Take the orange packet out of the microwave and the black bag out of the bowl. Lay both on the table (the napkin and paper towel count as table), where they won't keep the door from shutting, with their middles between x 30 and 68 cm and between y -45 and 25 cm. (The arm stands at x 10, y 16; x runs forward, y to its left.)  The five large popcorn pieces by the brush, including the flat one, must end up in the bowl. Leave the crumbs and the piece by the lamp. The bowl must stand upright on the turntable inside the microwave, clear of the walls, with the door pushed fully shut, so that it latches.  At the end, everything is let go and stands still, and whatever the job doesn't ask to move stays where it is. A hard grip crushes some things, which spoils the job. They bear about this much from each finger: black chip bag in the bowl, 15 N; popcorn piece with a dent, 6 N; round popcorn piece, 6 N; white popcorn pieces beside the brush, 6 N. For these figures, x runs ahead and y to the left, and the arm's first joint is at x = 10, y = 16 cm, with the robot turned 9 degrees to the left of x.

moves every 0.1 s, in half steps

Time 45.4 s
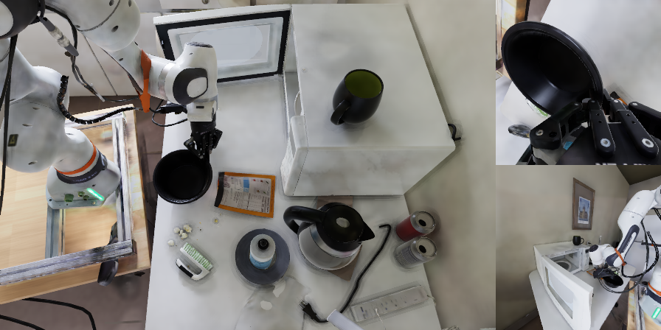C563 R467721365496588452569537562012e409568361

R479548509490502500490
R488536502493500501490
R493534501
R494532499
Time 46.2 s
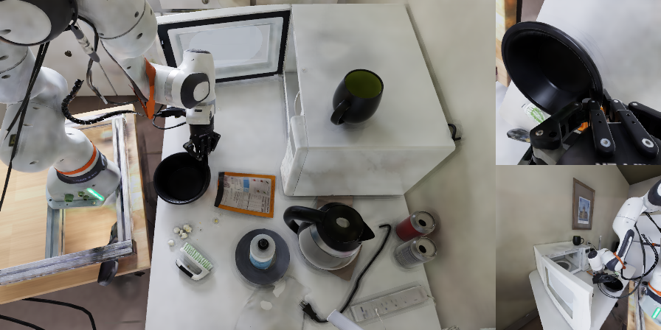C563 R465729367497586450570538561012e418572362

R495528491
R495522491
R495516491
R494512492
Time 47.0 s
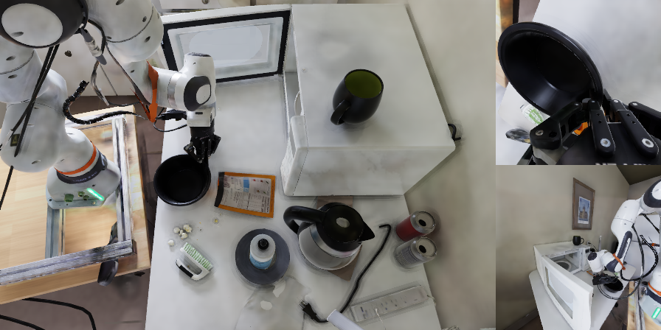C563 R465732366497586449570539560013e421573363

R495506497
R495506497
R495506497500502503521
R495506497500502503521
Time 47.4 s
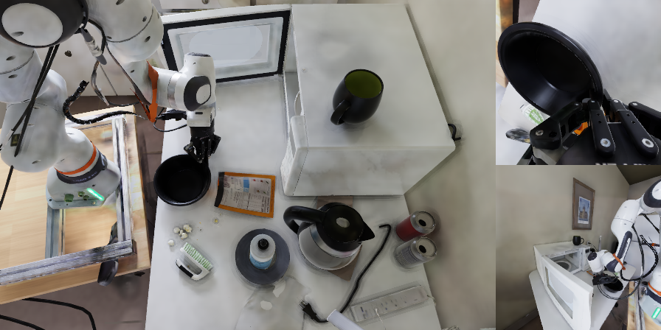C563 R465732366496586449570539560017e421574363

R495506497500502503521
R497502500501500502513
hold
R504494502
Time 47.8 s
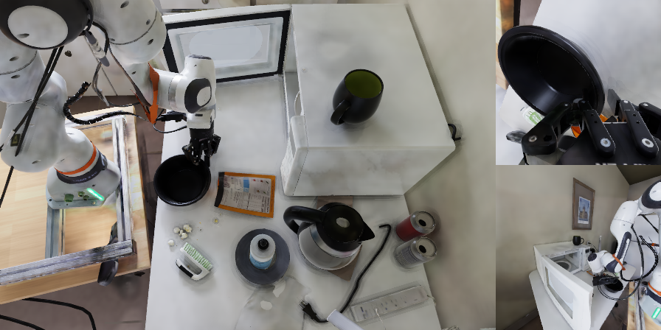C563 R464733366495586449569540560034e422574363

R503492500
R502494499
R500494500
R499494498
R499494498
R499494498
R500470513
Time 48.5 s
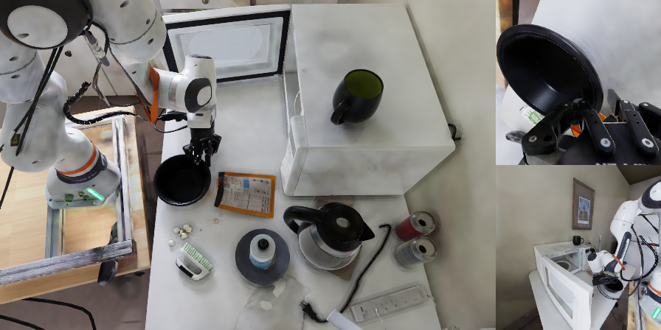C563 R465733366496586449570539560034e421574363

R500446526
R498428514511498507500
R495418491518496513500
R488428450526494520500
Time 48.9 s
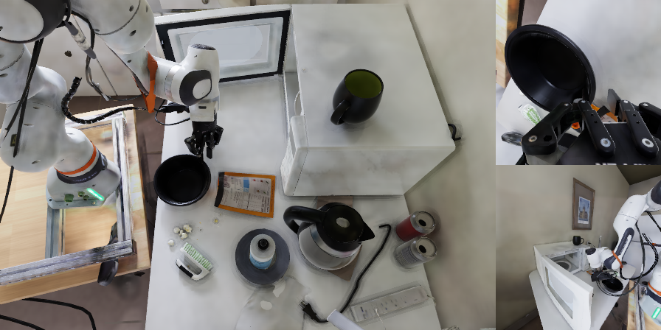C563 R467725370493589456567537564034e414570362

R483442424534492524500
R480460408540492524500
R478472405544492523500
R478484405543494519492
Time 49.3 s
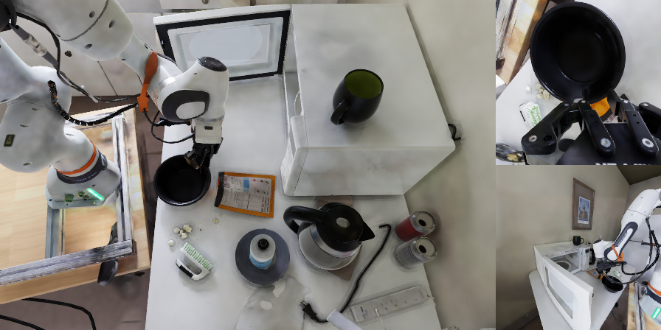C563 R466718356482595474561532573033e404567356

R479490407541494516492
R482496423533494512494
R483506424529496507500
R483514424525498503500
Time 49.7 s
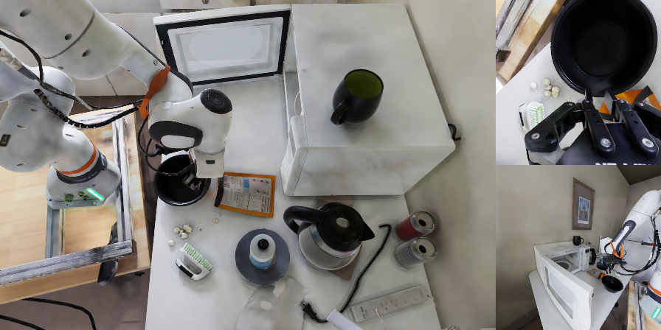C563 R465717343477597490557522579026e401566352

R483520418526500500500
R485518440517500499500
R487524439516502498500
R488530440516502498500
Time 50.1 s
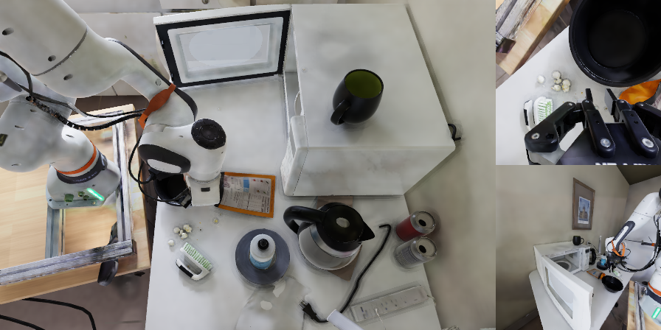C563 R464718332480598499557513581026e401566349

R488532438516502498500
R488532440514502499500
R490530446513502500500
R496528457510502500500
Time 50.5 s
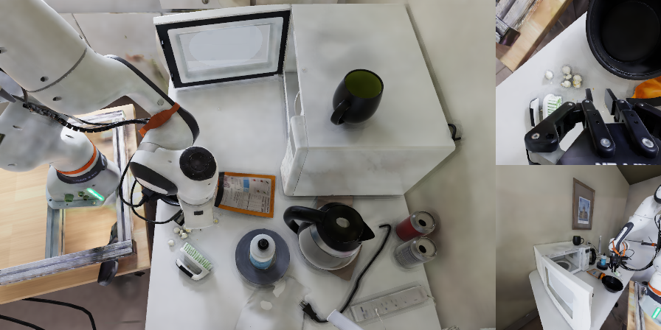C563 R462720324482598505558506581026e403567346

R500526464508502501500
R502524470508502501500
R502522473507502502500
R501520476507502502500
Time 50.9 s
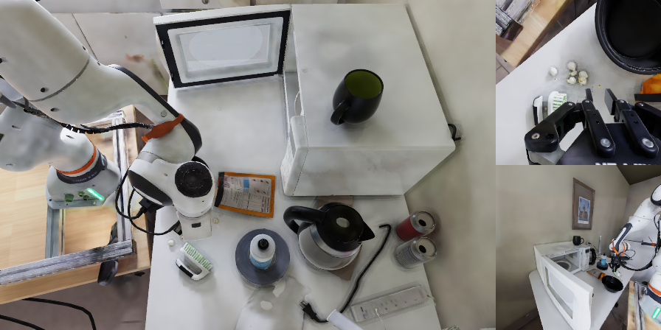C563 R462722319484598509558502581026e405567344

R501520476506502501500
R500520477
R499520480
R500518484
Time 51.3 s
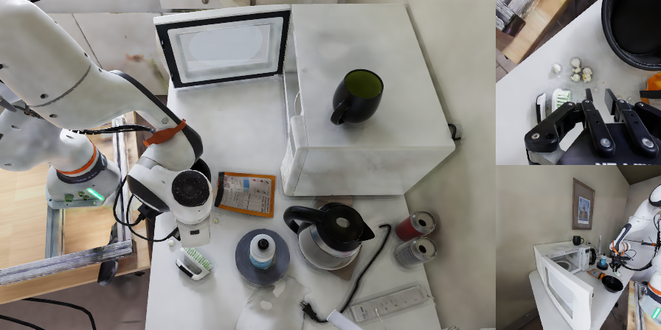C563 R462723316485598510558501581026e406568344

R500516490
R502514493
R501514494
R501514494
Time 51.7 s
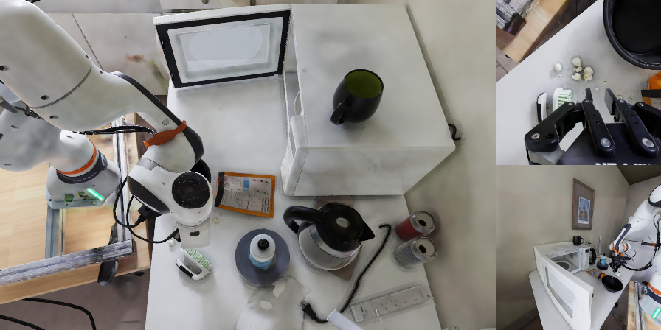C563 R462723315485598510558501581026e407568343

R499514496
R499512496
R500510497
R502506499
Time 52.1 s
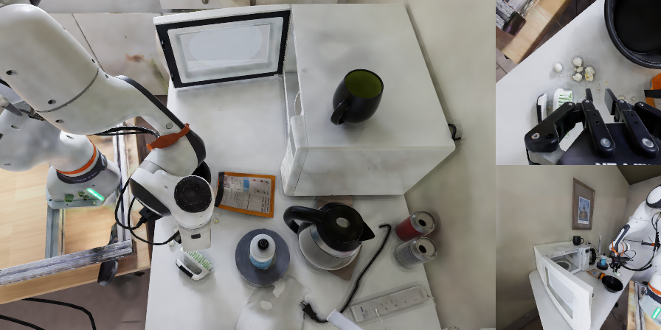C563 R462725315484598511559501581026e409569342

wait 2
R500496503
R500496503
R498496504
R498496504
R498496504
R498496504
R498496504
R498496504
R498496504
R498496504
R498496504
R497496502
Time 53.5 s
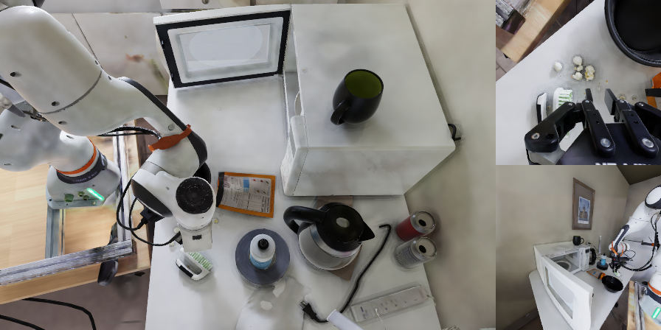C563 R462725314484598511559501581026e409569342

R497496502
R495498504
R497498502
hold
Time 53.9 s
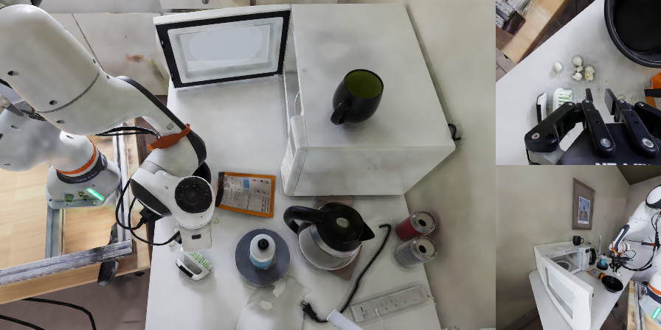C563 R462725315484598511559501581026e409569342

hold
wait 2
R476508486501502502500
R452514472
R429520457501504502500
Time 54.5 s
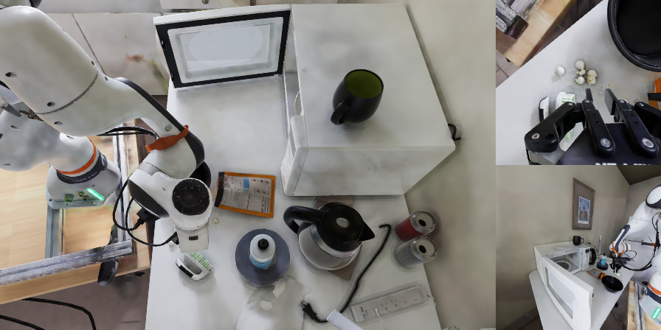C563 R460725315483598512559501581026e409569342

R416522447502506499500
R422522444498506497500
R438534455496504495500
R454546468496502495500
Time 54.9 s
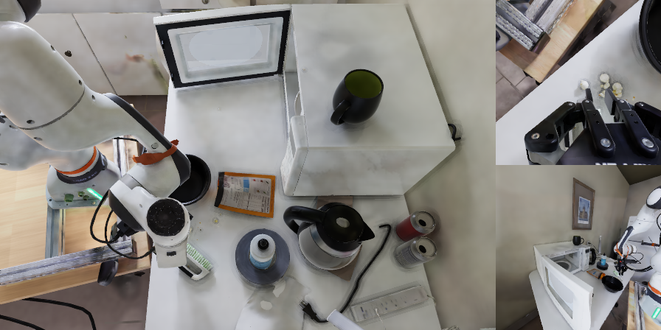C563 R448728309482597515562499578026e407569340

R471552480495500497500
R483558485
R490556488
R494554487
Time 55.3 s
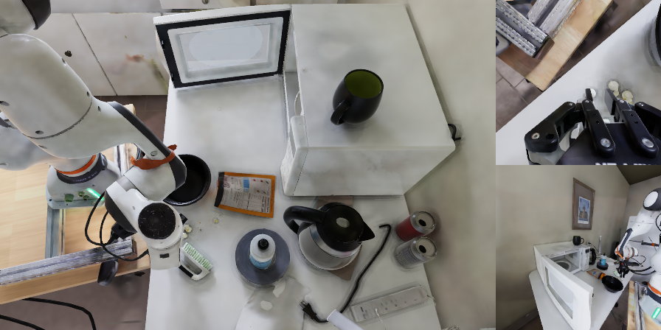C563 R444733308483598515562499578026e410570338

R498552488
R500550487
R502540486
R502530483
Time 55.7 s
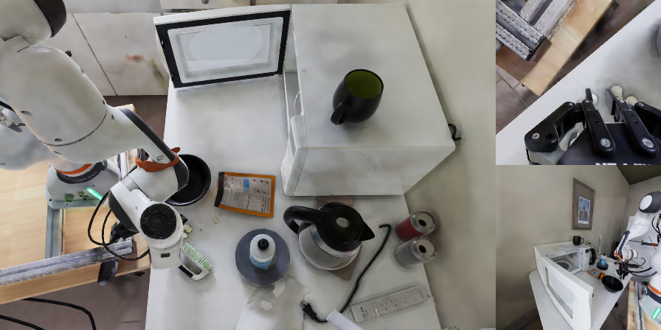C563 R443738309483597514562499578026e415572336

R505522481
R507518479
R507516479
R507516479
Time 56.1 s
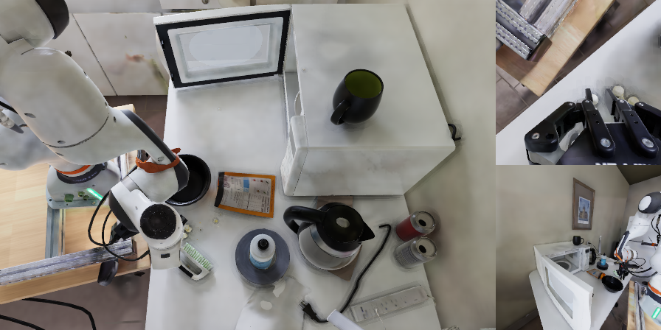C563 R443738309483598514562500578026e416573336

R505516483496500498486
R504514489497500500486
R503510495500500500489
R502504499
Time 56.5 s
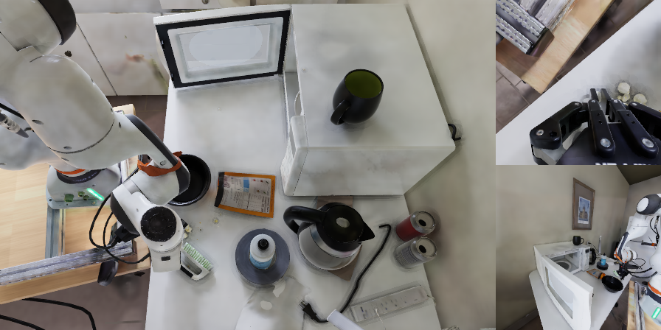C563 R443740307484598513562500578012e418574335

hold
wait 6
R505476496
R508450494
R511424491
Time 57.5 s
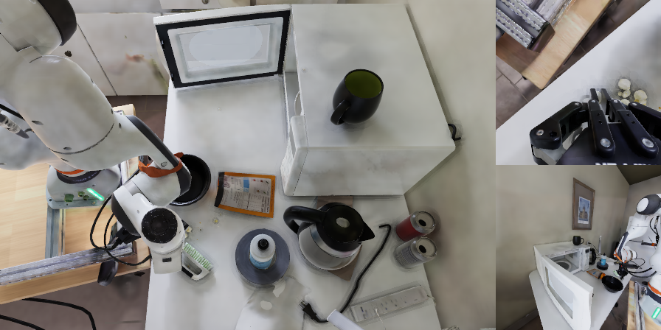C563 R444740306484598512562500579012e418574334

R511402494
R507414502
R502434512
R493458516
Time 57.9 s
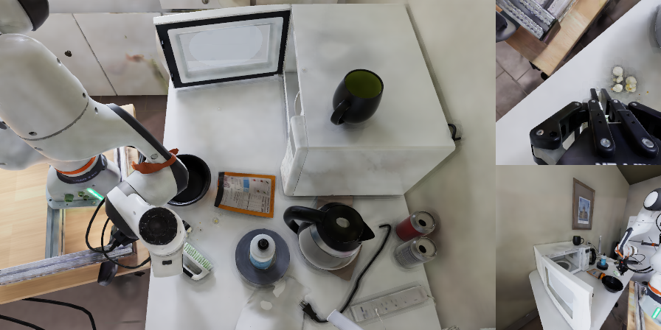C563 R447731303485598512561499579012e409570337

R485476520
R482484519
R482484519
R488484517
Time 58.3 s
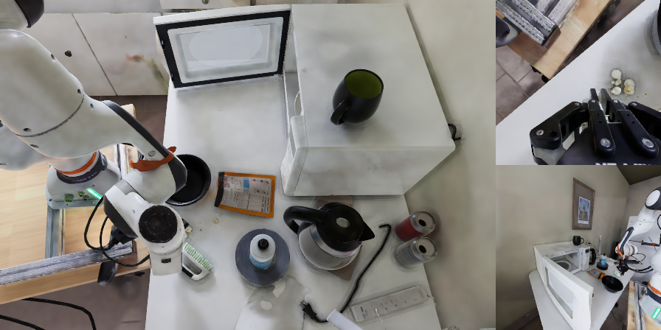C563 R446729304484598513562500579012e407569338

R494486512
R498490507
R498494501
hold
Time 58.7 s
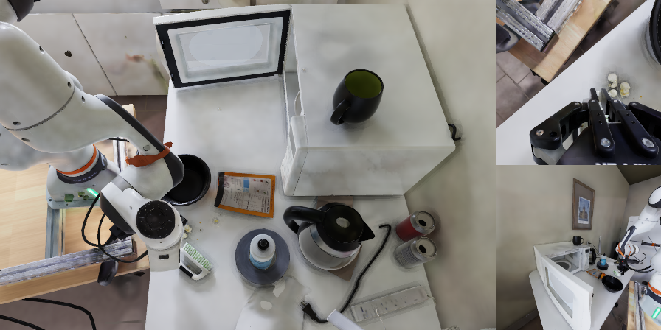C563 R445727306484598513562500578012e404568340

hold
R500504497
R500504497
R500504497
R500504497
R500504497
R500504497
R500504497
R500504497
R500504497
R500504497
R502504496
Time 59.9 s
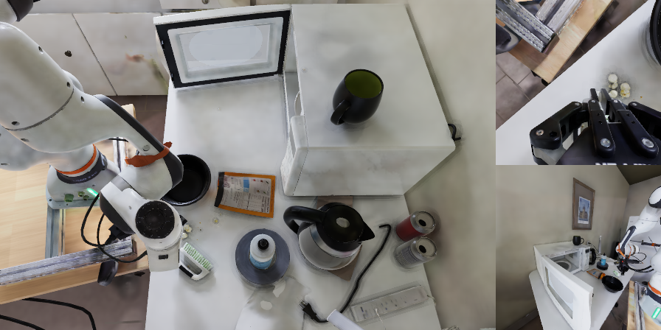C563 R445727306484598513562500578012e404568340

R503502498
R505502496
R505500496
R503500498
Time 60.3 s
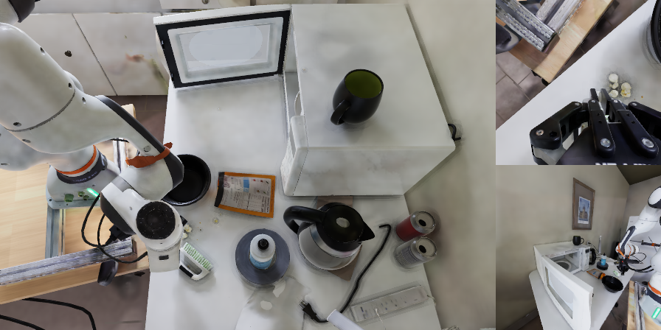C563 R445728305484598513562500578012e405568339

hold
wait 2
R514494524498498501500
R526486548497498502500
R537480572497498505500
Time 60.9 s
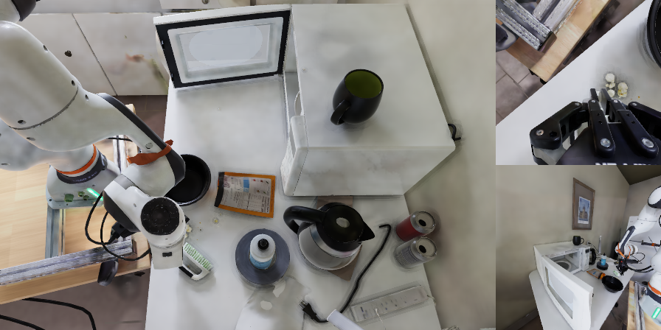C563 R447728308483598512561501579012e405568340

R543472589495498507500
R541466590495498507500
R535462592495498507500
R530462592495500507500
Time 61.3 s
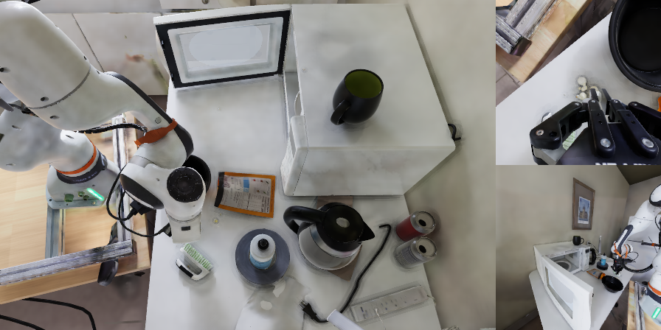C563 R454726320479597509559505581012e405568344

R526464590497500505500
R517470592494500505500
R509476595494498505500
R502480596494498505500
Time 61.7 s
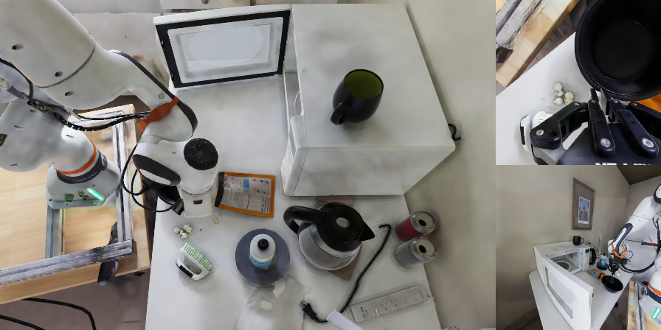C563 R458723334477597506557509581012e404567348

R492494596494498505500
R485506594493498503500
R480510575494500502500
R474536551
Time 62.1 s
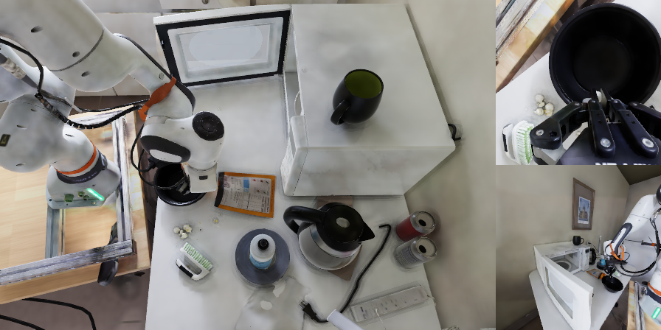C563 R458724346475597502555513582012e405567351

R471560528
R473570514
R475570507
R484548505498504501512
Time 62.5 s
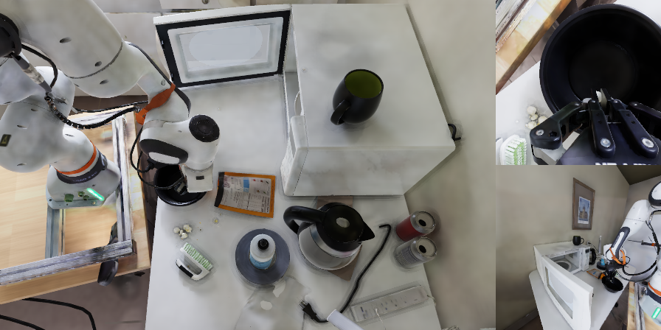C563 R455732349474597502555513582013e412569351

R491528505498504501512
R498512504499502498509
R504502505
R505500503
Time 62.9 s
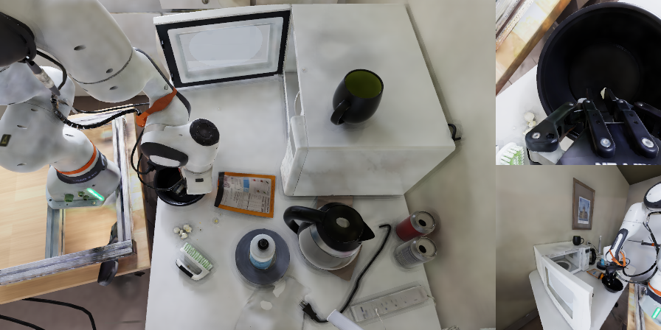C563 R454735349473596502555514582024e416571351

R502498503
hold
hold
hold
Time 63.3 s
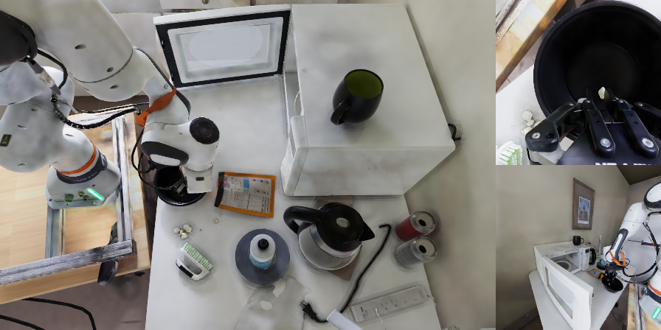C563 R454735349474597501556514582024e415570351

R496500498
R503470498
R510442497
R516416469502500499500
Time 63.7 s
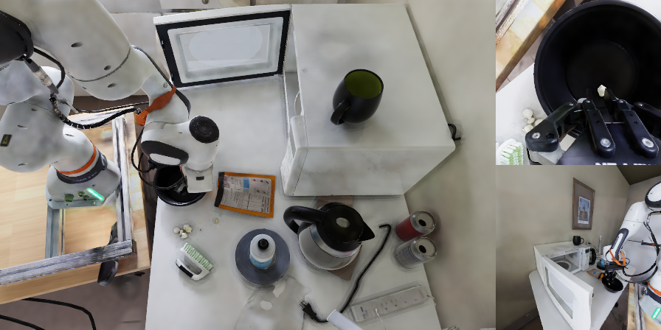C563 R455734349475597501556513582024e414570351

R518398442506498498500
R511416417507494497500
R498442402510492497500
R486470396510492497500
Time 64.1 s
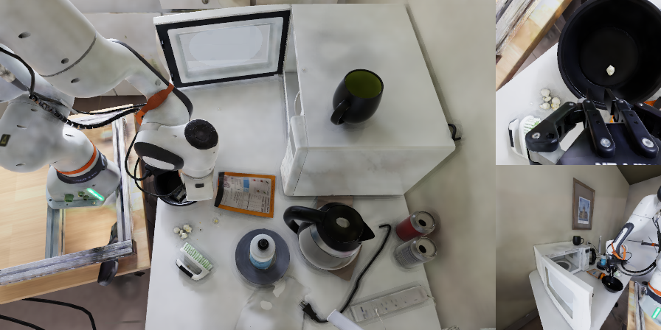C563 R459723340479598503556510582024e403567350

R471494400512492498500
R463506409512490498500
R463512422509490498500
R468514438507492497500
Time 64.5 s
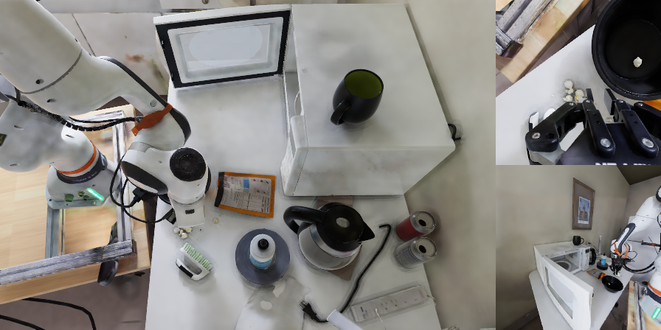C563 R455723326480598507555505584024e401566346

R471518451506492498500
R476518460506492498500
R478518466504494499500
R482518471503496498500
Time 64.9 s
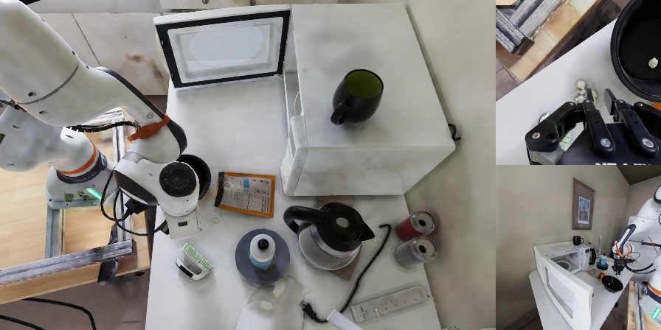C563 R451725320481598509553503585024e402567345

R484516474503496498500
R484514477503496498500
R484512477504496499500
R484512477504496499500
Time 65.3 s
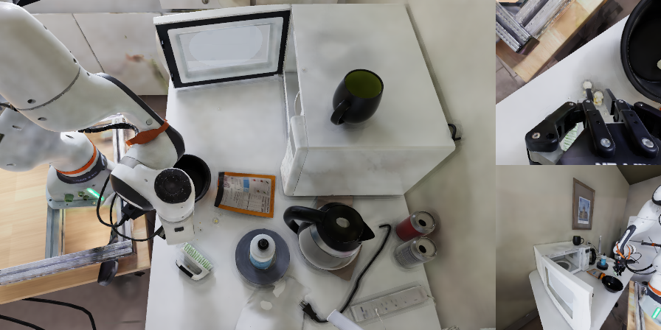C563 R449726318482598509552502585024e403567344

R488510479
R492508483
R496508488
R497506490
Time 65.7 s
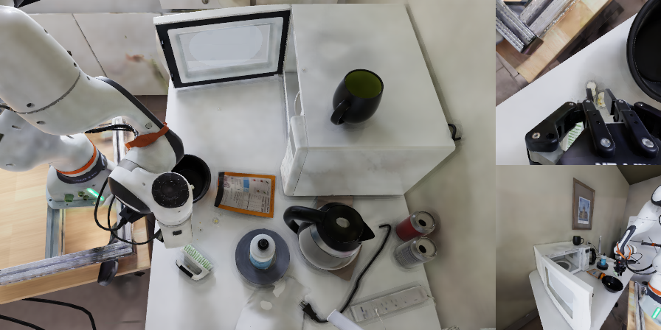C563 R448727316482598509552502585024e403567343

R498506491
R498504494
R499502496
hold
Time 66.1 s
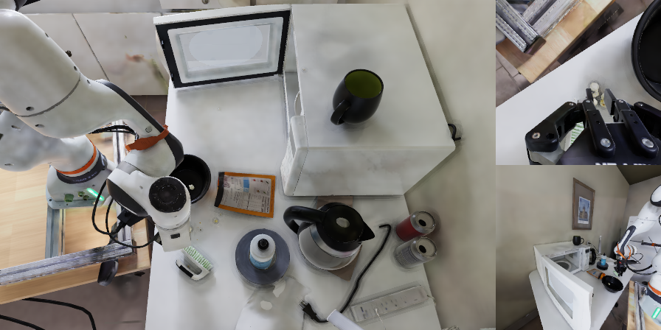C563 R447728315482598510551501586024e404567342

R506500501
R506500501
R506500501
hold
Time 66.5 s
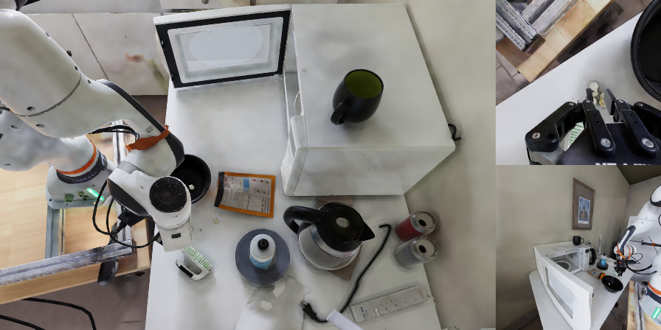C563 R448728315482598510551500586024e404568342

hold
hold
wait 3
R495522504
R491544507
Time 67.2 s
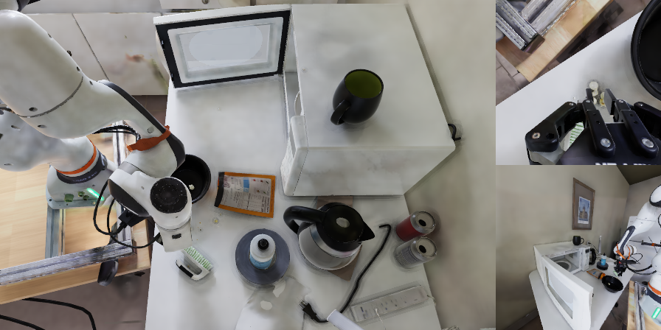C563 R448728315482598510552500586024e406568342

R489554509
R486556508
R488550507
R489540506
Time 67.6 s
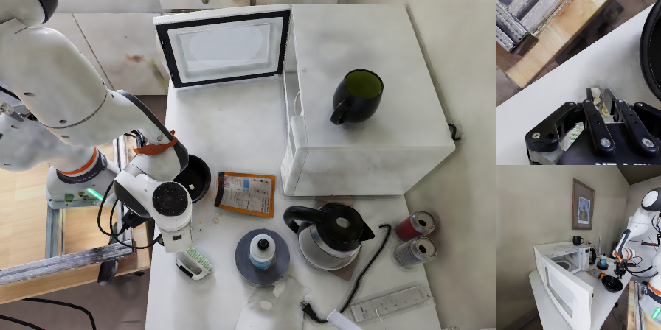C563 R447736317482598511552500585024e413571340

R493534503
R496530501
R497520500
R498512497
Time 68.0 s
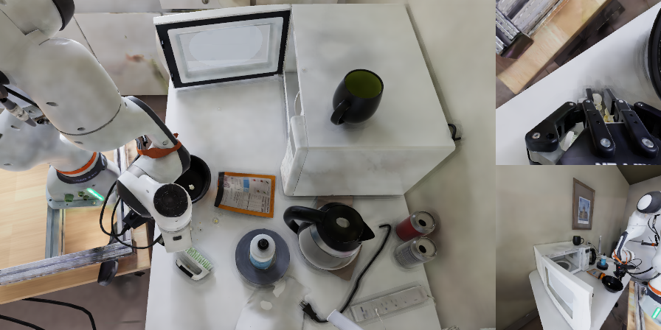C563 R446740317481598510552501586024e418573339

R500506497
R502500496
R502498496
hold
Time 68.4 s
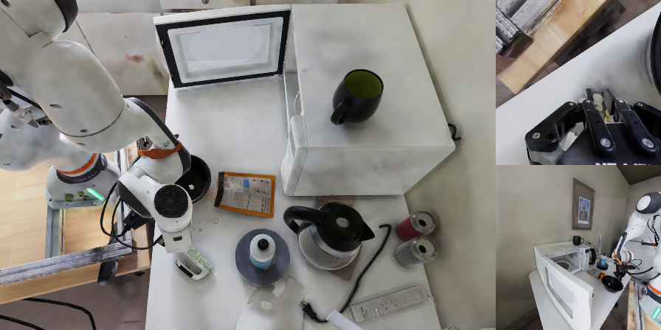C563 R446740317481598510551501586024e419574339

R500498497500498497490
R500498500500498497490
R498500501500500497492
hold
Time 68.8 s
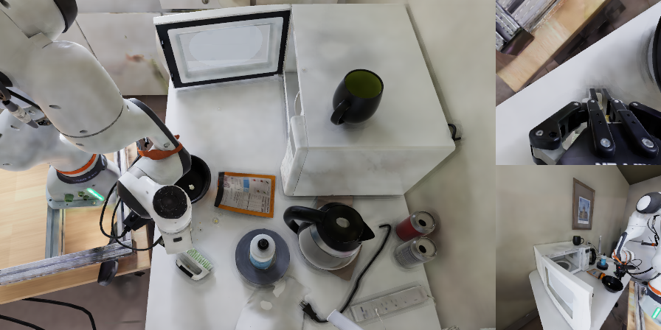C563 R446740316482598510551500586013e419574339

R497500502
R495500504
R495500504
R497500502
